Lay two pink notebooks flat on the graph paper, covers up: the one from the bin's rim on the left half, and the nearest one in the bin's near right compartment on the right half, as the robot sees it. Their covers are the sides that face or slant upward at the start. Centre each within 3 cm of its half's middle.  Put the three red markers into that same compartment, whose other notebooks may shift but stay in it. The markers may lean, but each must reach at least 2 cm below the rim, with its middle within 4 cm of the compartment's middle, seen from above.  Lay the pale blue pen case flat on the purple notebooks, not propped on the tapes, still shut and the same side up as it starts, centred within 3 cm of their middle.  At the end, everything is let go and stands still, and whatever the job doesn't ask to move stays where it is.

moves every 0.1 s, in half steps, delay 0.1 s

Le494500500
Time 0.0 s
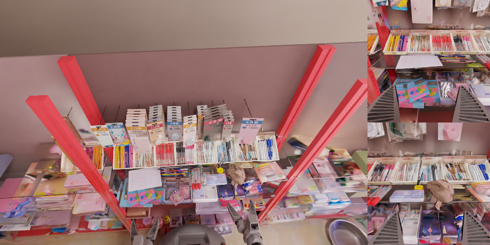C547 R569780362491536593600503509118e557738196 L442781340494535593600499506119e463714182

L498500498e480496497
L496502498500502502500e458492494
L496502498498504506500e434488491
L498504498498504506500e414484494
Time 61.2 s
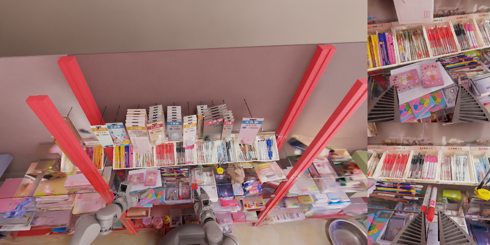C547 R513785384482548586598503519024e557776243 L430768379514565574598500481118e382719243

R503480518
R504496506
R504498504
R504498504
R504498504
R502498504
R504498504
R502498502
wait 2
R501508530496508500500
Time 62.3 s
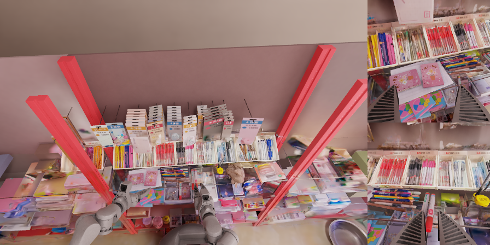C547 R513781387483547586598504517024e551777249 L430768379514565574598500481118e382719243

R499518558494514500500
R497516556494512498500
R497514556494512500500
R497518558492514500500
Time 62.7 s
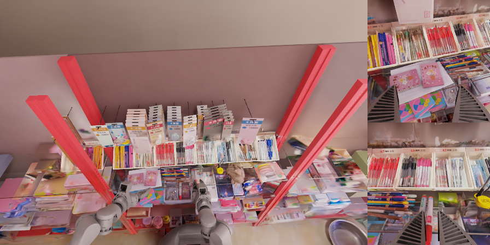C547 R513785396489550586599504510024e543776256 L430768379514565574598500481118e382719243

R495516554494514500500
R496516540498508500500
R501520530
R503516516
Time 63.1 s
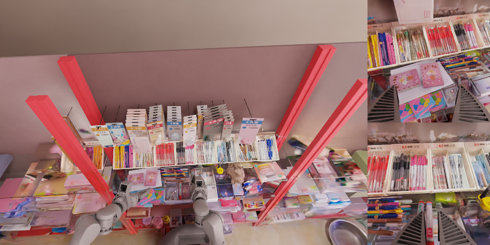C547 R512788405496553585600504502024e535774264 L430768379514565574598500481118e382719243

R502514506
R502518500
R502520498
R502520496
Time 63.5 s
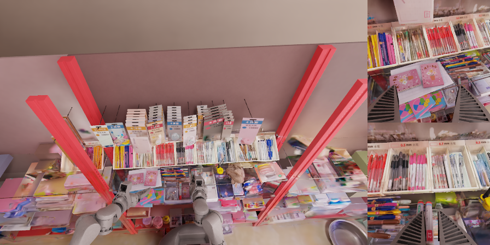C547 R512791407496553585600505502024e537774264 L430768379514565574598500481118e382719243

R504516498
R508516498
R510516498
R506512496
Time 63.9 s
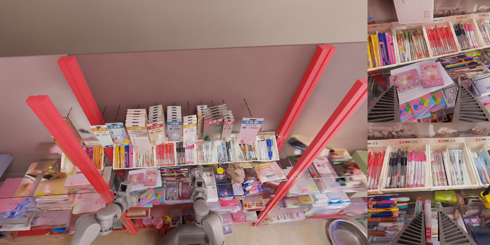C547 R513793407496553585600505502024e538775263 L430768379514565574598500481118e382719243

R508514496
R512514495
R510514495
R504514494
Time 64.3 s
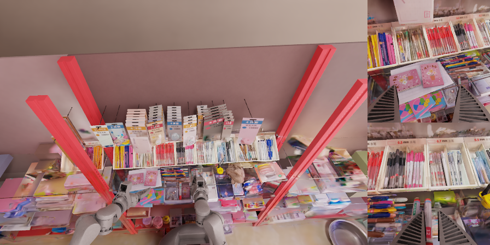C547 R515793407496552585600505502024e539775263 L430768379514565574598500481118e382719243

R502512494
R502512494
R502512494
R502512494
R502512494
R502512494
R502512494
R502512494
R502512494
R500512494
R500512494
R500512494
R500504494
R500496494
R498498494
